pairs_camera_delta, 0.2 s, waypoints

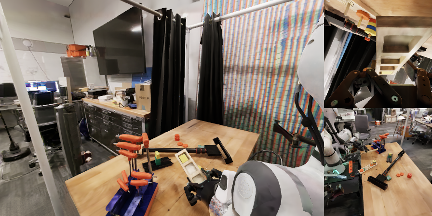R 126 250 483, -15 8 98, -88 45 -17, 53. Camera 474, -2 -97 -24

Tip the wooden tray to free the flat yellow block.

position x=+4 y=-1 z=+1 rotation rx=+5.3 ry=-2.1 rz=-28.2 grip=-40
